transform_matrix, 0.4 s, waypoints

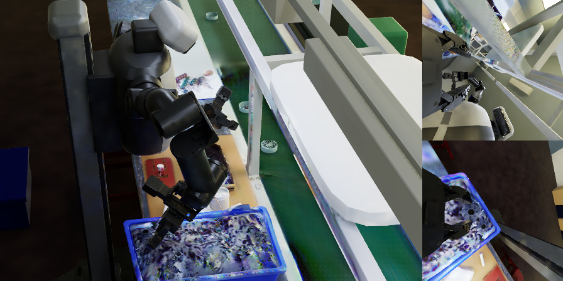R -20 -354 112, -44 29 -85, 50 86 4, 49. L 280 42 278, 11 -84 53, -79 24 56, 80. Camera -136 -1942 1543, 15 82 -56, 98 -18 0
right matrix: -0.745 0.501 -0.440 -0.020 0.408 0.864 0.294 -0.354 0.528 0.039 -0.848 0.112; gripper: 0.049
left matrix: 0.597 -0.794 0.115 0.280 0.482 0.241 -0.842 0.042 0.641 0.559 0.527 0.278; gripper: 0.080

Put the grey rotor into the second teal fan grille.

right matrix: -0.743 0.552 -0.379 0.069 0.213 0.731 0.648 -0.250 0.634 0.401 -0.661 0.177; gripper: 0.043
left matrix: 0.596 -0.795 0.115 0.280 0.483 0.240 -0.842 0.042 0.642 0.557 0.527 0.278
